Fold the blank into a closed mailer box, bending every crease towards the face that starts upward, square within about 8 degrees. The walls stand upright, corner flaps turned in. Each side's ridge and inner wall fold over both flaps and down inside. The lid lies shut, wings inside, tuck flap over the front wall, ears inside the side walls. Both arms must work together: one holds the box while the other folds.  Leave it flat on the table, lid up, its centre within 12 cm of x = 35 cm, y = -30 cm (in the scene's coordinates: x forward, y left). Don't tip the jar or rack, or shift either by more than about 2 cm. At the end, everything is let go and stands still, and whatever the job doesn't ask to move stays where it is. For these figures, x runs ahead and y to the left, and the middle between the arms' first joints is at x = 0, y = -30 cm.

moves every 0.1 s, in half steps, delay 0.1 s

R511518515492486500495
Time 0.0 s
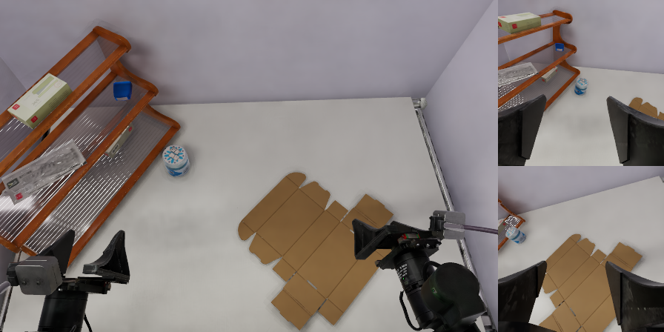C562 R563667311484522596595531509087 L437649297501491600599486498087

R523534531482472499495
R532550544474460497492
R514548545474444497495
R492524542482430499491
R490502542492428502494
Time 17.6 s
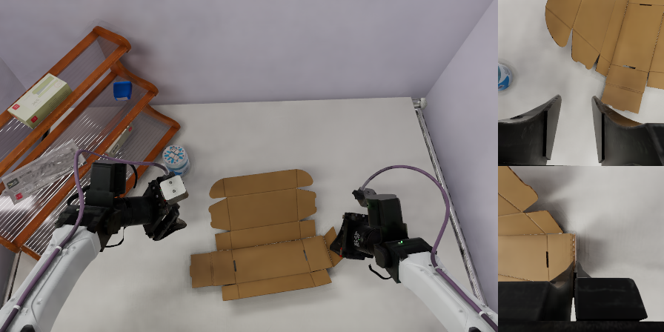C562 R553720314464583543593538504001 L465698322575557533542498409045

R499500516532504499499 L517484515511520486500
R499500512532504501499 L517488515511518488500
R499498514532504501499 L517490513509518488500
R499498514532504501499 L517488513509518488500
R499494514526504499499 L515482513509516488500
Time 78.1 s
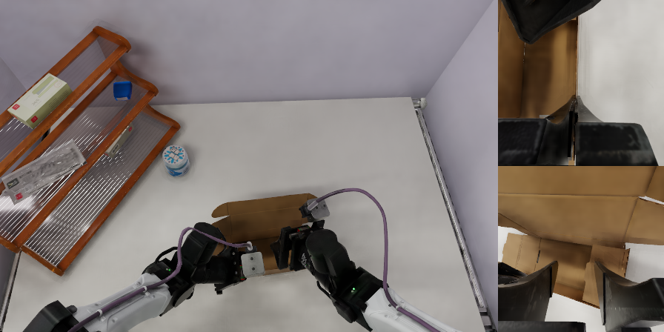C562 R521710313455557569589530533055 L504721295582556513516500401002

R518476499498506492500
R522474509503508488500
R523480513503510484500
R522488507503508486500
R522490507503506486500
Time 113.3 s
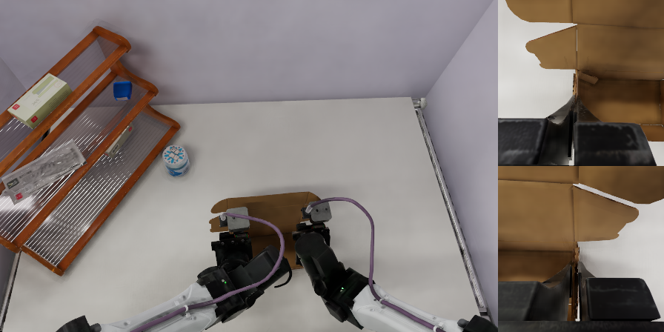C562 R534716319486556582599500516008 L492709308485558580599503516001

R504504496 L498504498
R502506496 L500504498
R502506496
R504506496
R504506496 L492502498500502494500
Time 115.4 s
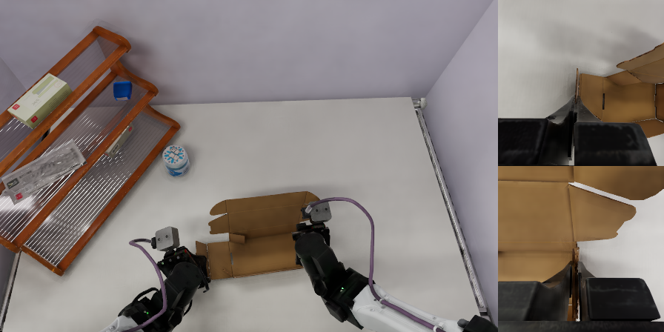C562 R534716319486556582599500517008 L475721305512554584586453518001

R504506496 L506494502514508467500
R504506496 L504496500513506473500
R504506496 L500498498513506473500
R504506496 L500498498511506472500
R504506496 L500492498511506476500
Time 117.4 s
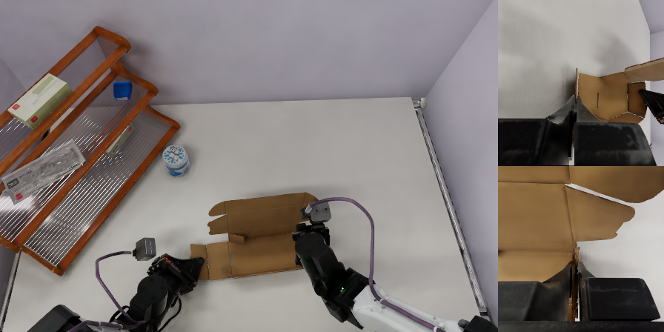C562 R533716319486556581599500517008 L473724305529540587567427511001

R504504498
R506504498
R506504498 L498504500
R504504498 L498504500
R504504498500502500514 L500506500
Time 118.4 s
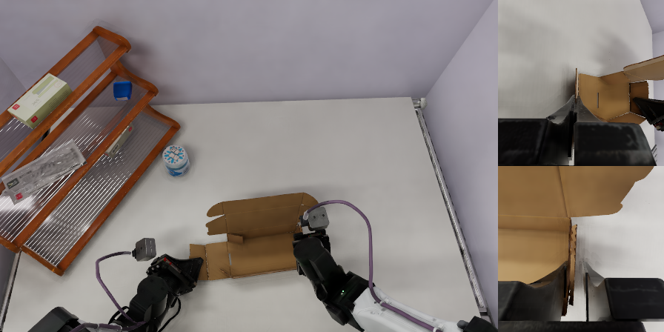C562 R536722312487566574598496521022 L473724304528540587569429511001

R469404521515494513494 L506504502
R457416528517480513494 L506498506
R444428533519466515490 L508496504500502494500
R434430537521458515494 L508496504500502492500
R428424543525454519493 L510496504500502492500
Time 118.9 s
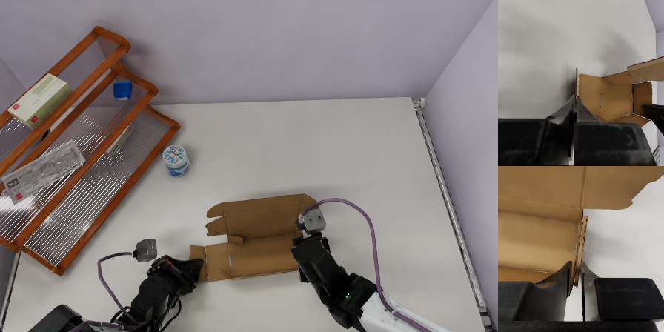C562 R534719308481570569595495532013 L472725304527541587570430512001

R422420544527450521500 L510496504500502494500
R414418542527442523488 L508496502500502494500
R400418535527434525488 L508496502
R384428535525422525488 L506496502
R366440532523412527490 L506496502
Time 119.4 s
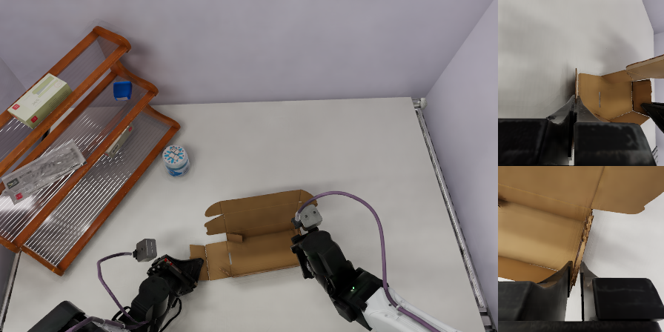C562 R533718310471570565589495545013 L472725305527540587569429512001

R371438526523422529490 L508496500
R363440518521420533490 L510496498
R362446506518418535490 L514496497500508498500
R356448505516416535490 L516496495500508498500
R366450496512422535490 L518496495500510498500
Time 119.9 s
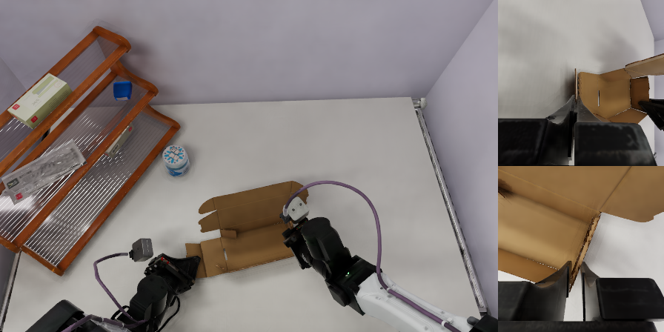C562 R529719316462570561580491560015 L470725306523541588568428515001

R500500500500500500490 L500500500500500500500
R500500500500500500490
R508494492
R508496492
R506496492
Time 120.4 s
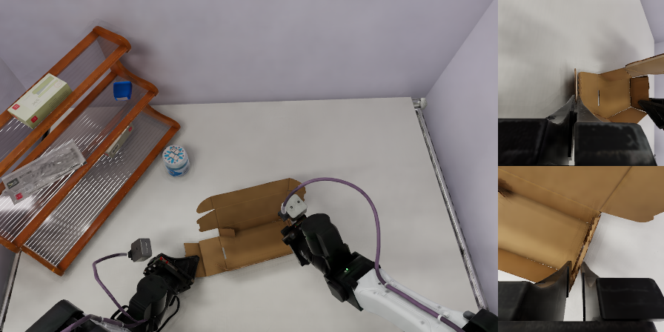C562 R528719317461570560578491561015 L470725306522541589568428516001

R504496494
R502496496
R504496496
R502496496500498500521
R502496496500498500521
R500496500502498500519
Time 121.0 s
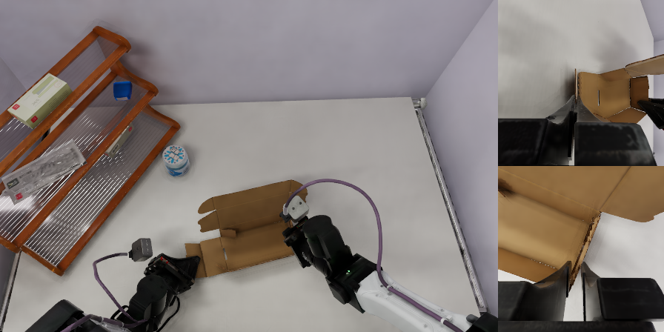C562 R529719315461570560579492561025 L470725306524541588567428515001

R498492506
R495488514506502504500
R495488514506502504500
R495488512506502504500
R495488512506502504500
R495488512506502504500
R497460512506502502500
R499432512506502502500
R499406512506502502500
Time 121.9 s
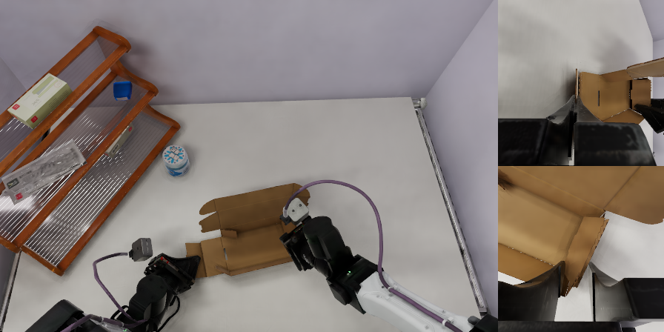C562 R530720313461572557578493562035 L471725306524540588567428515001

R495384520508502504500
R491400526510502506500
R493432522508500504500
R469462515506486508496
R439470517507472516500
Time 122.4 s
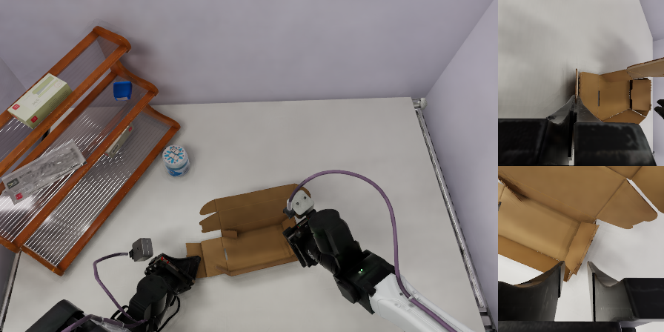C562 R530708313460571558578493562035 L471725306524540588567428515001

R411462524511460527491
R394458531515452531494
R398456537519450531487
R404456544521452529491
R414460544521452525486
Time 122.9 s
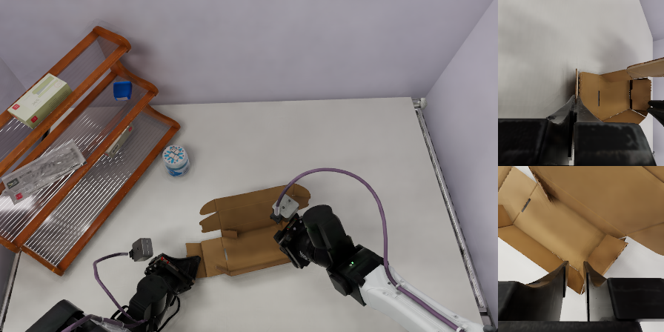C562 R520712311443570543562502579021 L471725306524540588567428515001

R418466544521452523491
R422466544521452521485
R426468543521454521490
R438464539521464519500
R446468536519476517500
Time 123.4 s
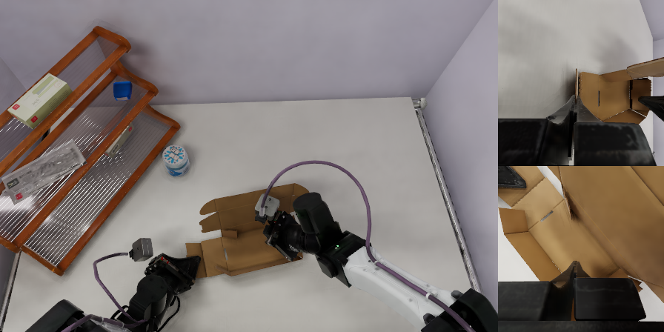C562 R511715313429565527539505592000 L471725306524540588567428515001

R454470534517486515500
R456474536517492513500
R462470538515496513500
R460470538515496513500
R460470536515496513500
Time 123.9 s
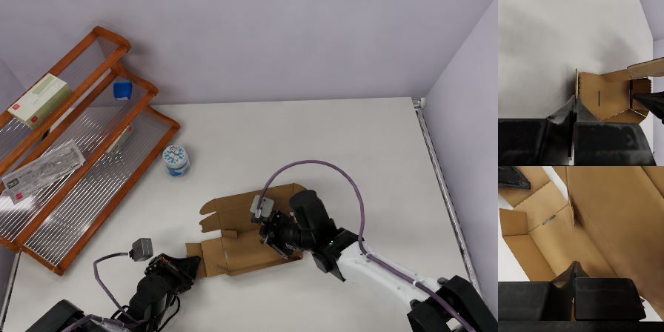C562 R508717314426563523534504594000 L471725306524540588567428515001

R458474536516496511500
R456476534514496511500
R456472532514496511500
R460468532514496511500
R465464530516498511500
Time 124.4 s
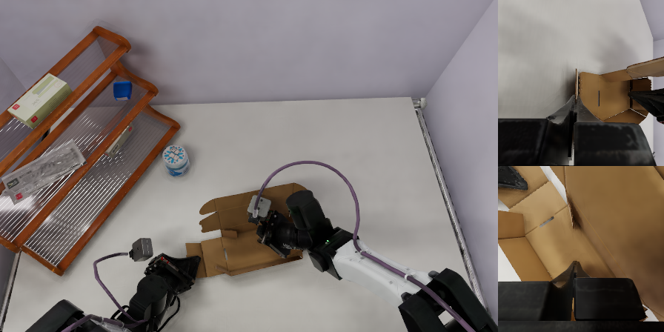C562 R507719315426563523533504594000 L471725306524540588568428515001

R467462531516498511500
R467462531514498511500
R469464529514498511500
R473468527512498509500
R481480517508500506500
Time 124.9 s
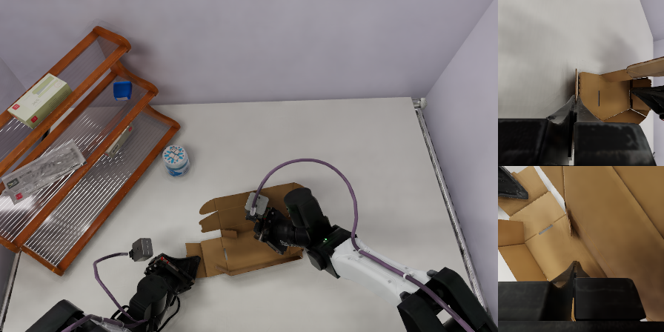C562 R504716317424560525532501595000 L470725306524540588568428515001

R492492508
hold
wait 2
R496504498
R490508498500502502500
R486510499502504502500
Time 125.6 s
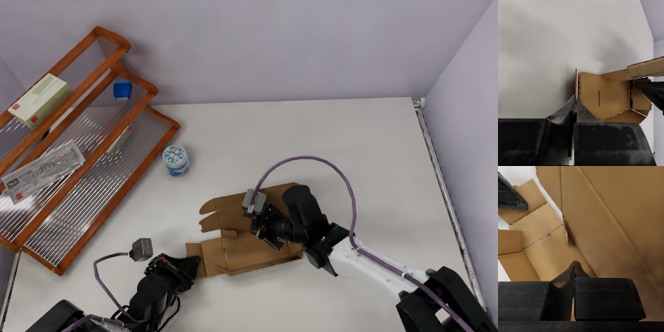C562 R502714319423558526532499595000 L470725306524541588568428515001

R484510501504504502500
R492508502504506502500
R494512502502506500500
R496514500502508500500
R494520498502508500500
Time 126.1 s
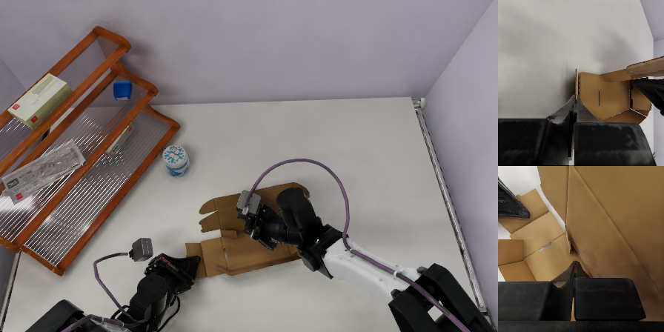C562 R498714319421555528531497595000 L470725306524541588568428515001

R494522496502508500500
R500522494500508498500
R502524492498506498500
R502526492496506496500
R504528490496506496500
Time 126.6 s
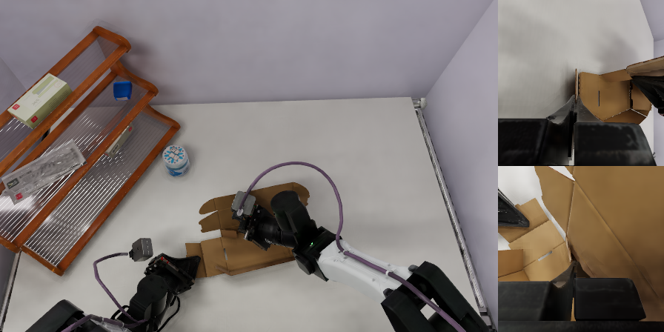C562 R495714320420552531533495594000 L470725306524541588568428515001

R502528490496506496500
R498522492496504496500
R500520494496504496500
R502520494496504496500
R504514496
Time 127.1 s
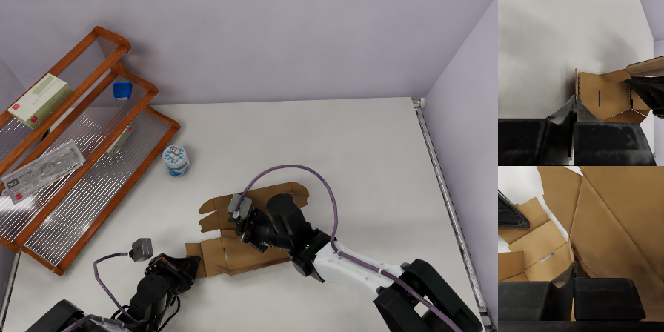C562 R493717319421553530533495594000 L470725306523541588568428515001

R506508498
R506506498
R506506498
R506506498
R506506498
R504506498
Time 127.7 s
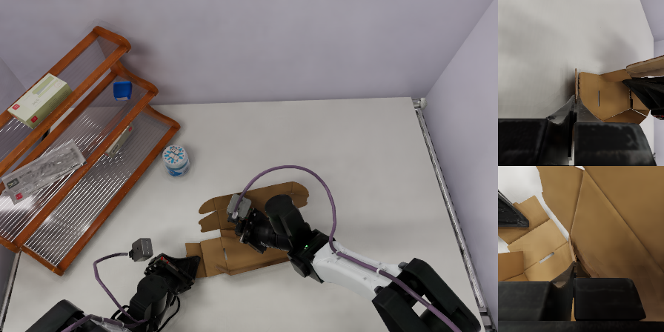C562 R493717319422554531534496594000 L470725306523541588568428515001

R504506496
R504506496
R504506496
R504506496
R502506496
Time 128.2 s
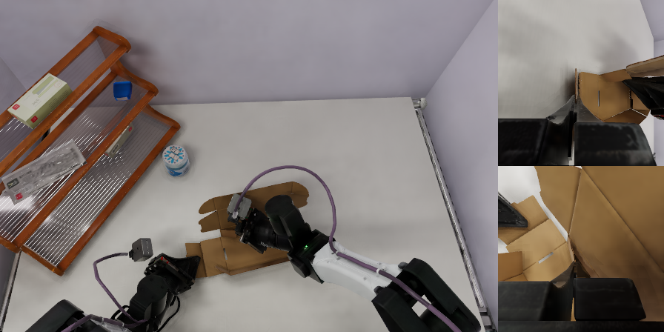C562 R493717319422554532535495594000 L470725306523541588568428515001

R502502498
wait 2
R506502500
R512502503
R514502503
R510500510
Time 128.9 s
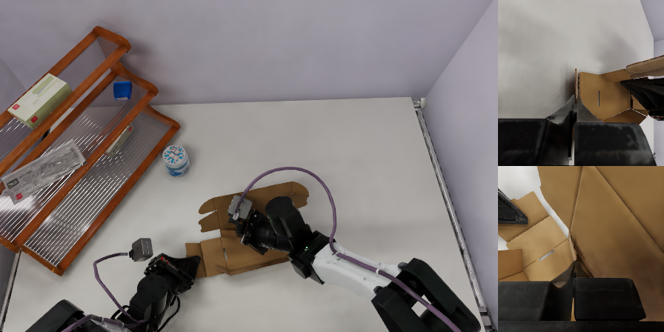C562 R494719318422555531535496594000 L470725306523541588568428515001

R503496516
R499496518
R495496516
R491494514
R487488513
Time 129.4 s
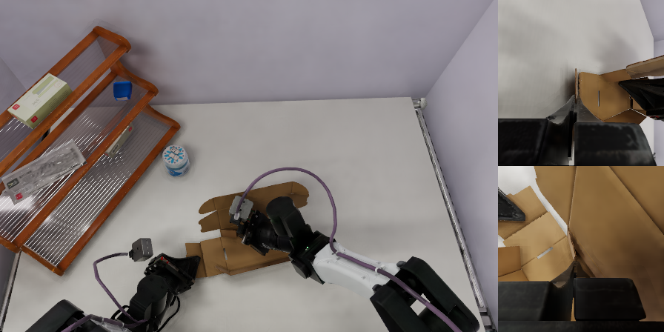C562 R495720318423556531535497594000 L470725306523541588568428515001

R485484517504498504500
R483482517504498504500
R479482517504498504500
R475478517504498506500
R473476515506498506500
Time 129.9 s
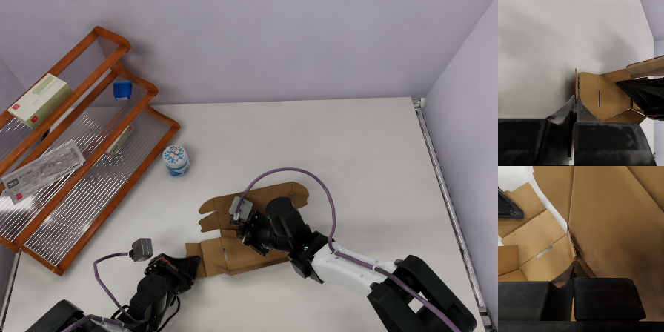C562 R495721318423557531535497594000 L470725306523541588568428515001

R475478513506498506500
R477478513506498504500
R479478517504498504500
R483478517504500504500
R483478517504500504500
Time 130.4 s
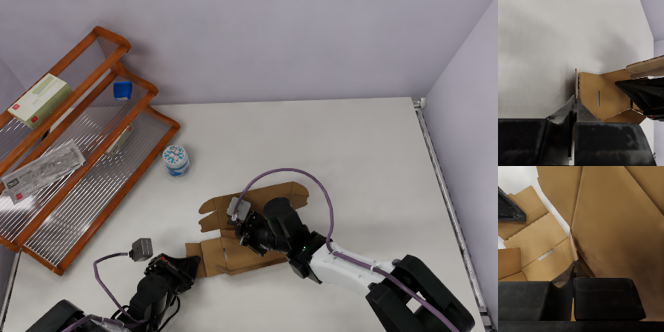C562 R494721318423556530534497594000 L470725306523541588568428515001

R485480515
R487484513
R489486512
R494488508
R496492504
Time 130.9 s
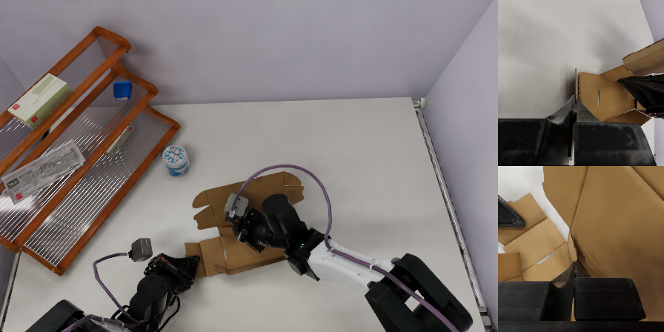C562 R492719320422555531535497594000 L470725306523540589568428516001

R498496502
hold
hold
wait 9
R504498496500500500514
R510496492500500500509
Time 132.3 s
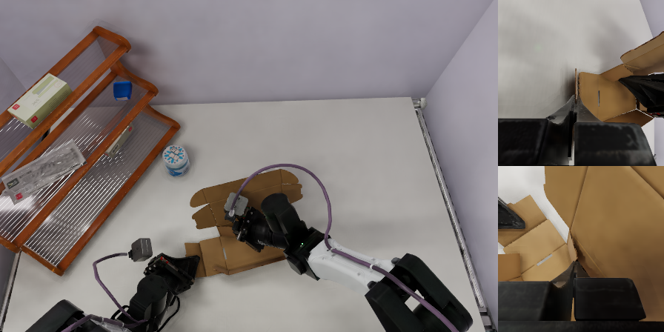C562 R492719320422555531535496594000 L470725306523540589568428516001

R515496489500500500514
R519498483498500500505
R521498483498498498505
R525500479498498498509
R529500475498498498509
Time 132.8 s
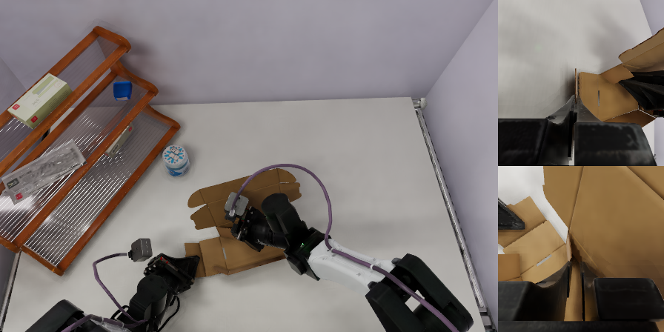C562 R492718320422554531535496594016 L470725306522541589568428516001

R531500473496500498506
R527500479
R523502483
R523506485
R523506483
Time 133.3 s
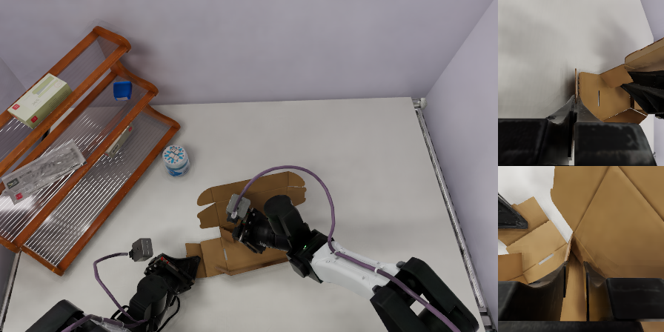C562 R493718319422554531535496594023 L470725306524541588568428515001

R523506483
R521506485
R512504491
R508508494
R506510494
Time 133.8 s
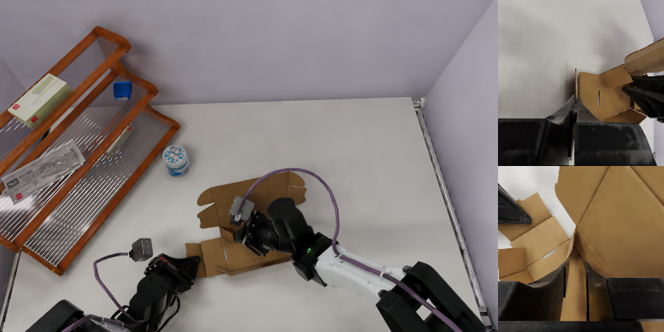C562 R495717317421554531534496594023 L470725306524541588568428515001

R506510494
R504508496
R502506496
R502504498
hold
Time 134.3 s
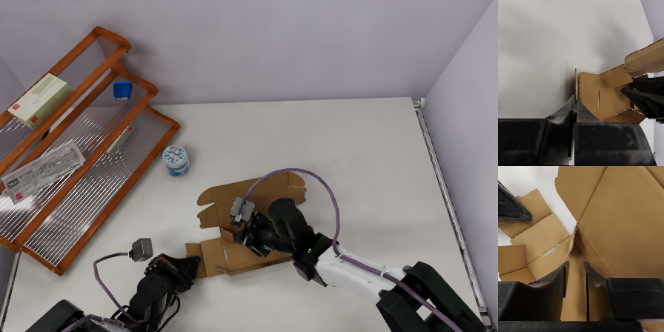C562 R495718317422555530534497594023 L470725306524541588568428515001

hold
hold
R494502496500500500515
R486502489500500500515
R481502487500500500510
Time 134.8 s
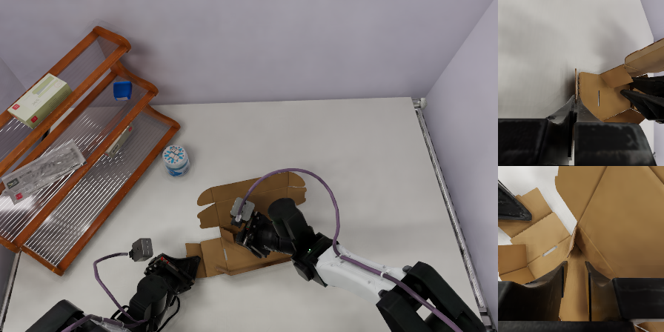C562 R495718317422555530534497594032 L470725306524541588568428515001

R474502489
R470502489
R468502493
R470502497
R470502499
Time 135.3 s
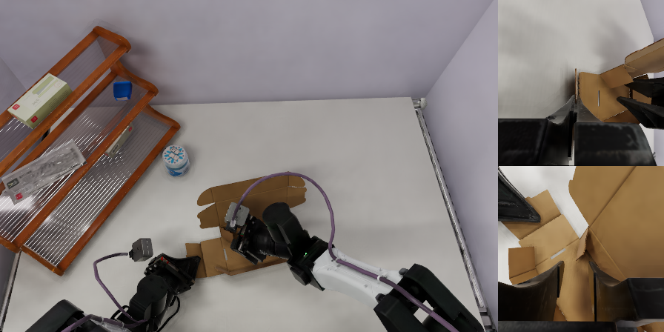C562 R493718313422556528532497595037 L470725306524541588568428515001

R470502499
R470502501500506502500
R470502501502506502500
R470500503502506502500
R468500503502506502500
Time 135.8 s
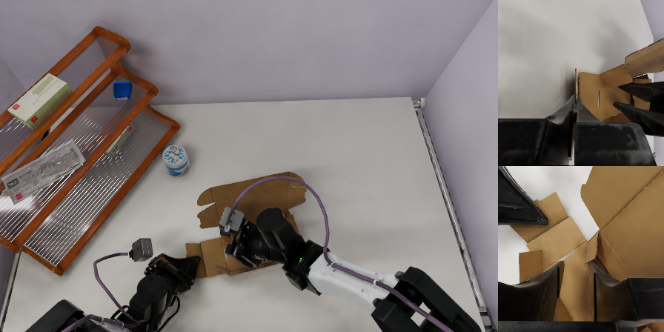C562 R491719311422556528532498595037 L470725306524541588568428515001

R468500505502506504500
R466500506502506504500
R464498508502504504500
R461498510504504504500
R459494510504504504500
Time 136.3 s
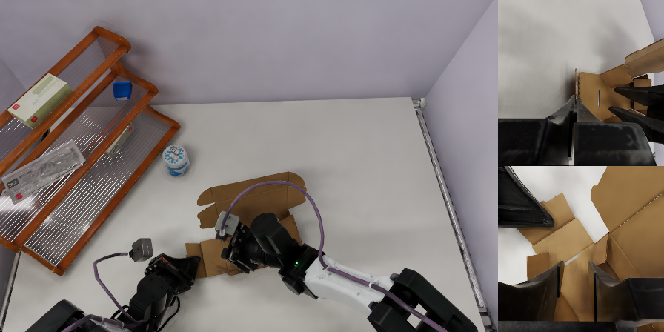C562 R488720308423557528533499594037 L470725306524541588568428515001

R463490514506506504500
R467488517506506506500
R479486519506506506500
R487486519504504506500
R491484518504504506500
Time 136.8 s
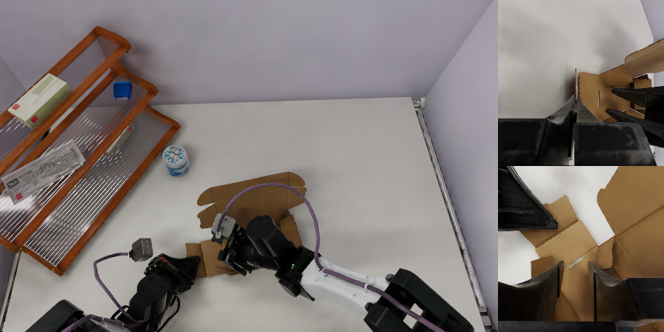C562 R487720308423558528533498594037 L470725306524541588568428515001

R497484518504504506500
R501482514504504506500
R505480512504504506500
R504480508504502506500
R500480506504502506500
R496484506504500504500
R496488506
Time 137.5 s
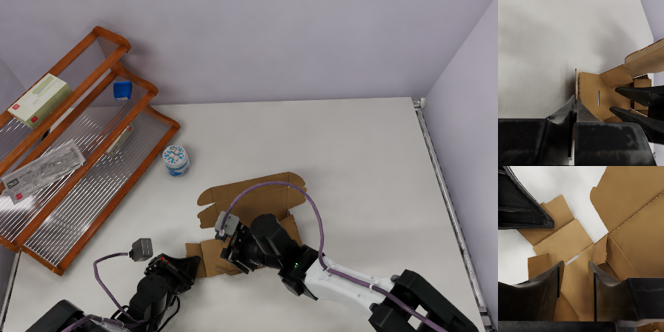C562 R488719309423557529534498594037 L470725306524541588568428515001

R496490506
R496490506
R496490506
R494490504
R496490504
R496492504
R496492504
R496494504
R496496504
R498496502
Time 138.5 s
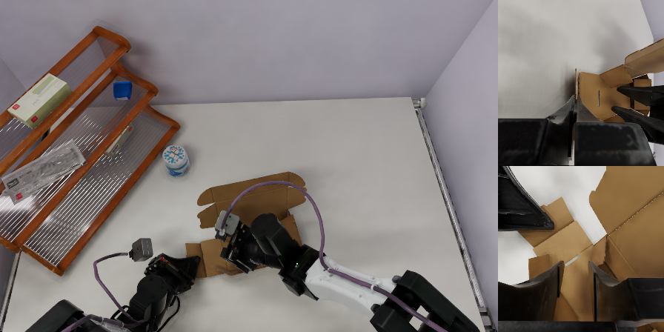C562 R488718309423556529534498594037 L470725306524541588568428515001

R498498502
hold
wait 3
R512500507500500500481
R526500511500500500481
R535500516500500500468
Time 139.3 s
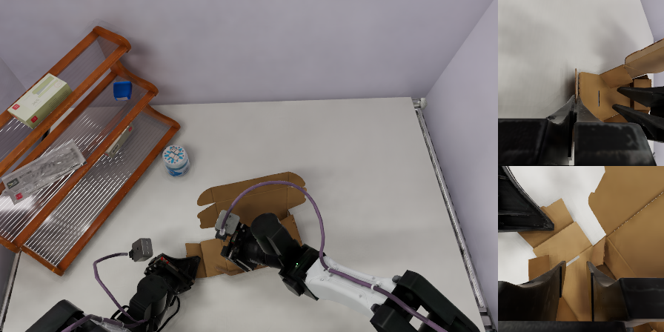C562 R488718310422556530534498594026 L470725306524541588568428515001

R543502512500498500480
R540510510498496498490
R534516510498494496500
R527518513496494496500
R525520513496494496500
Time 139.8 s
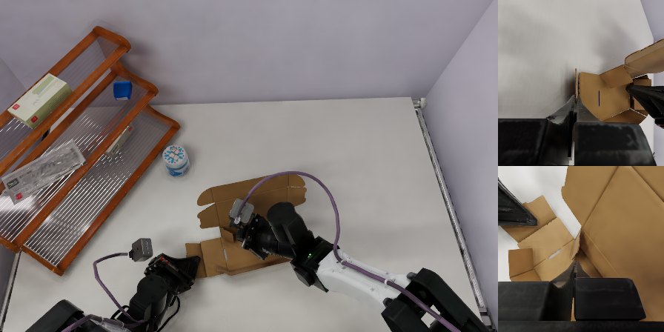C562 R495715316422553532536497593000 L470725306524541588567428515001

R515520513496494496500
R505522512494494494500
R497524512494494494500
R491526516494494494500
R486530507492496494500
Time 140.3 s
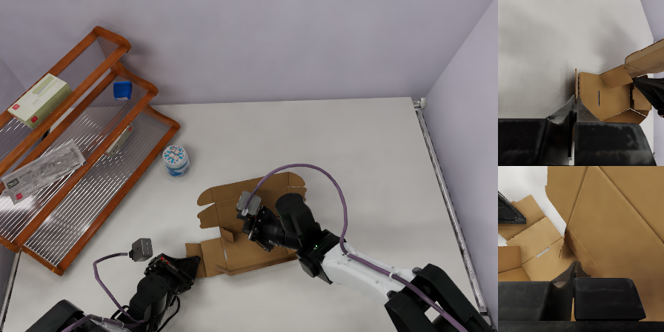C562 R497714320421552533536495593000 L470725306524541588567428515001

R480534499490496494500
R474532493490496494500
R472530491490498494500
R471530483492498494500
R473530477490498494500
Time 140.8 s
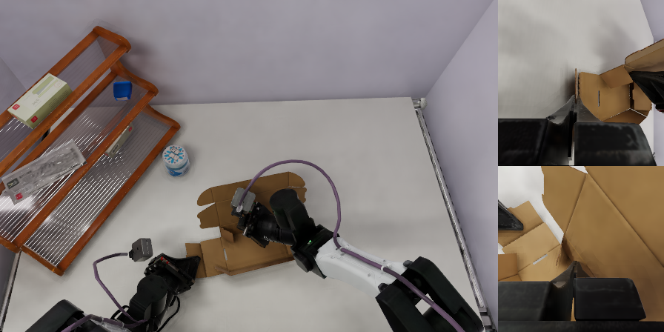C562 R494715322421552532535495594000 L470725306523541588568428515001

R477530477490500494500
R479530481492502494500
R481530483492504494500
R481530483492504494500
R483528485492504494500
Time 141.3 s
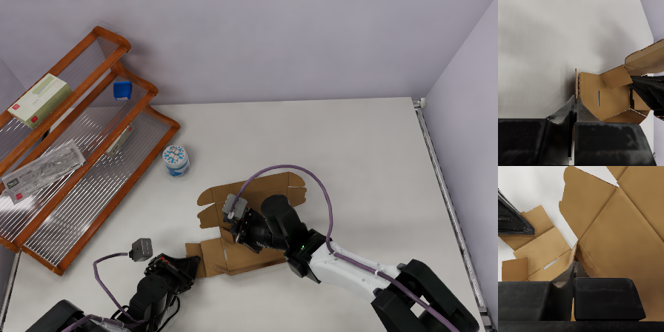C562 R490715318420552530533496594000 L470725306523541588568428515001

R483528487492504494500
R479528487494504494500
R473528485494504494500
R476526489494504496500
R474522495494504496500
